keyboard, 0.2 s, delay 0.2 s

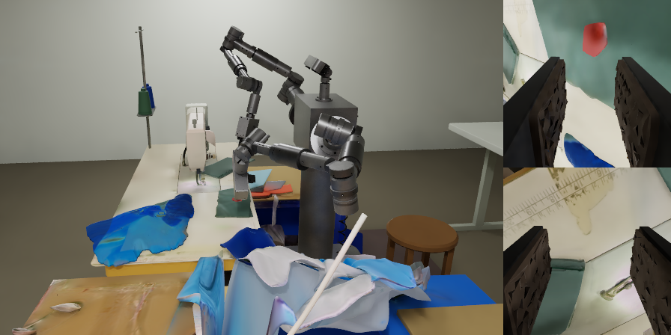R -45 598 1802, -24 95 -18, -30 -25 -92, 38. L -48 615 1478, -8 67 74, 7 74 -67, 22. Camera 951, 0 34 94, 100 0 0

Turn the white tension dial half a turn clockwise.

R> a23 r15 s15 i9 q11 j15 x1 L> x1
